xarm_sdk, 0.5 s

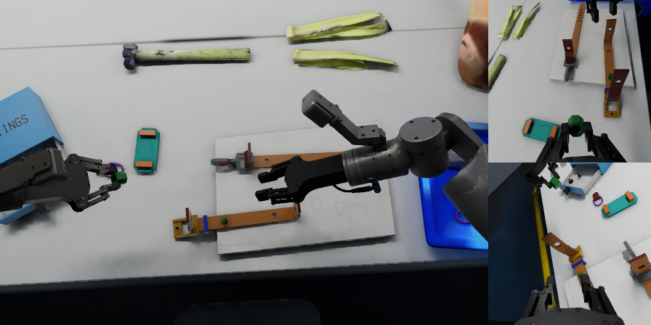R 435 -40 170, -7 91 -41, 82 -18 -54, 35. L 461 213 178, 21 -78 -59, -98 -20 -8, 20. Camera 279 3 850, 28 -2 -96, -6 -100 0
right.set_servo_cartesian([435.0, -40.5, 170.2, -127.4, -47.4, 33.6])
right.set_gripper_position(413)
left.set_servo_cartesian([460.6, 213.2, 178.2, -171.9, -53.7, -84.8])
left.set_gripper_position(240)

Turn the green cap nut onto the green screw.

right.set_servo_cartesian([439.3, -53.0, 199.4, -109.7, -41.5, 17.2])
right.set_gripper_position(406)
left.set_servo_cartesian([450.8, 149.1, 206.8, -156.1, -65.2, -101.3])
left.set_gripper_position(115)
